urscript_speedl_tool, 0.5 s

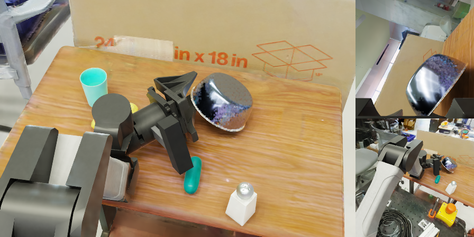R 28 573 562, 84 -9 53, 26 93 -25, 37. Camera 639, 0 77 64, 100 0 0

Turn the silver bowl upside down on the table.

speedl(in_tool([-0.003, 0.035, -0.020, -0.45, -0.14, 0.11]), a=5)
rq_move(77)
